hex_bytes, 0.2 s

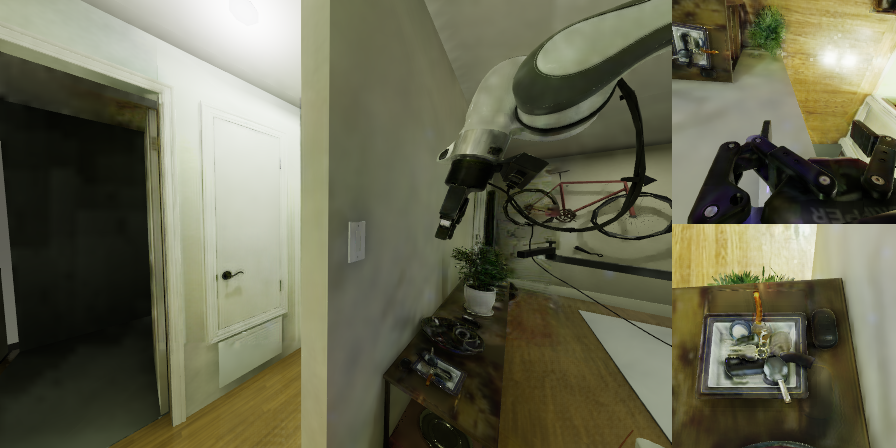R 235 54 409, -27 96 10, -61 -8 -79, 88. Camera 643, 0 6 100, 100 -1 0

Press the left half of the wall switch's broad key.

57C7977F582661277E000
